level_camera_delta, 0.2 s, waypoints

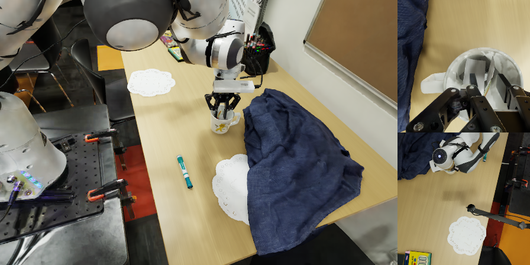R 131 576 651, 2 98 -17, -99 0 -11, 33. Camera 650, 6 72 69, 100 -8 0

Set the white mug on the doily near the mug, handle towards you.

R499468507500500501501
